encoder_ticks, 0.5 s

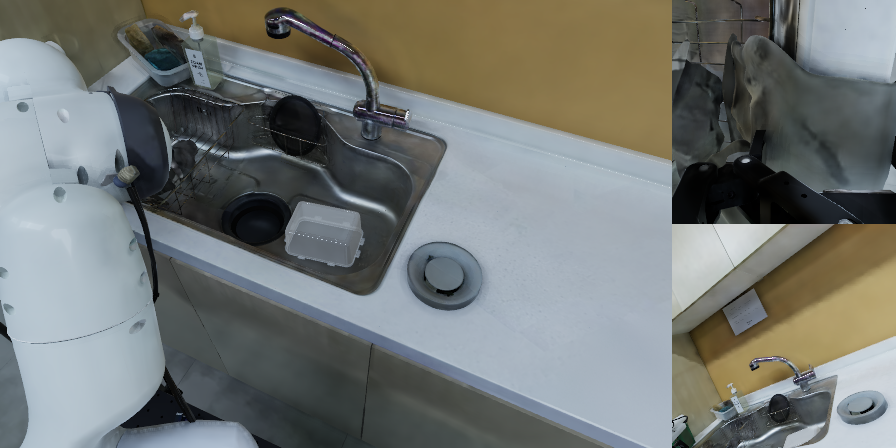R joints 32 34 24 -105 -40 141 -10, 426 530 286, 25 0 -97, -97 -1 -25, 88. Camera -5 -221 1068, 58 25 -78, 40 -92 0
2409,2439,2322,855,1598,3647,1935,88

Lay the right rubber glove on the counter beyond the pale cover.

2407,2431,2323,850,1600,3647,1932,55
